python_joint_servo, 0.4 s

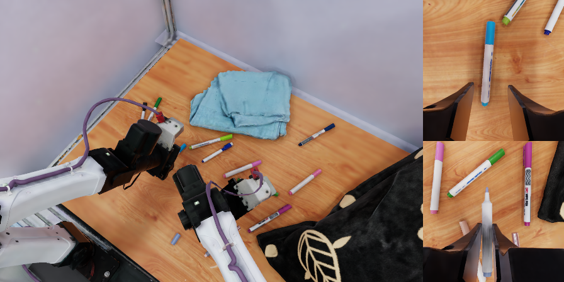R joints 59 129 105 -61 47 86, 314 29 75, 65 -32 -69, -46 -89 -3, 12. L joints -7 80 34 -5 -3 -3, 312 270 42, 62 -4 -79, -6 -100 0, 46. Camera 148 2 772, 36 24 -90, 54 -84 -1
right.servo_j([1.036, 2.244, 1.826, -1.065, 0.820, 1.495])
right.gripper.move(0.012)
left.servo_j([-0.126, 1.398, 0.598, -0.081, -0.048, -0.048])
left.gripper.move(0.046)

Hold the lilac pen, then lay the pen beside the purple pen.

right.servo_j([1.023, 2.322, 1.730, -0.968, 0.843, 1.534])
right.gripper.move(0.000)
left.servo_j([-0.120, 1.400, 0.617, 0.002, -0.032, -0.009])
left.gripper.move(0.047)
